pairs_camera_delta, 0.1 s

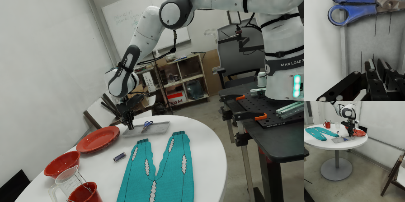R -119 154 1026, 30 91 29, -35 39 -85, 12. Camera 439, -30 -90 -30

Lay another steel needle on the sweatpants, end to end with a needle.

position x=-1 y=+8 z=+4 rotation rx=+0.2 ry=+0.0 rz=+0.1 grip=+1
